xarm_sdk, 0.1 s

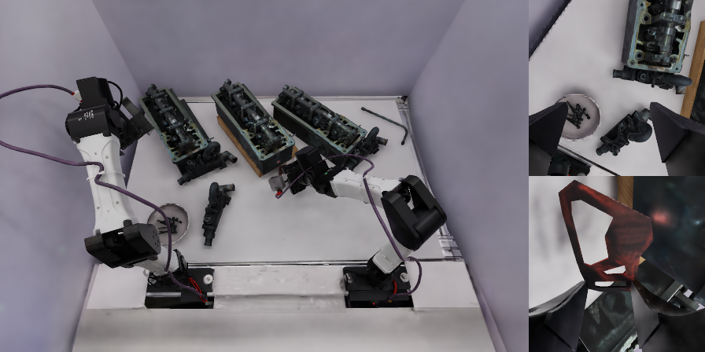R 364 -84 77, 55 36 -75, 65 37 66, 46. L 318 404 311, 55 26 -80, 63 -75 19, 86. Camera -169 40 963, 49 0 -87, -1 -100 -1
right.set_servo_cartesian([363.6, -84.3, 76.9, 138.7, -1.9, 121.1])
right.set_gripper_position(447)
left.set_servo_cartesian([317.5, 403.9, 310.6, 166.4, -35.0, 47.8])
left.set_gripper_position(843)

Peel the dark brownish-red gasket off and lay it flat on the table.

right.set_servo_cartesian([324.4, -105.5, 57.5, 156.8, -1.1, 120.5])
right.set_gripper_position(2)
left.set_servo_cartesian([317.5, 404.0, 310.8, 166.5, -35.1, 47.6])
